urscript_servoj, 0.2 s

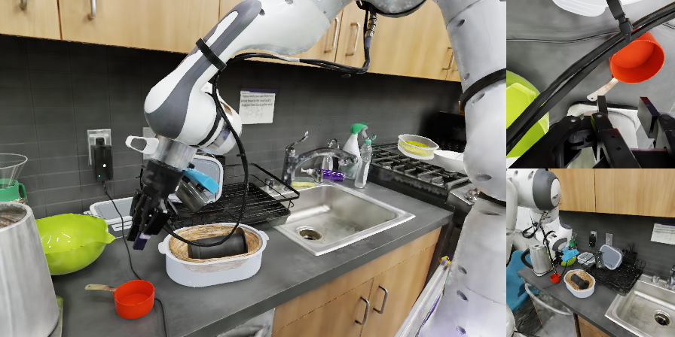R joints -12 29 30 -123 22 157 -85, 563 228 260, 6 41 -91, -98 21 3, 36. Camera 29 532 615, 60 -74 -30, -76 -65 8
servoj([-0.2174, 0.5049, 0.5228, -2.1554, 0.3914, 2.7414, -1.4844])
rq_move(150)

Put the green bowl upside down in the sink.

servoj([-0.2242, 0.5804, 0.5252, -2.0788, 0.5854, 2.7328, -1.6888])
rq_move(151)
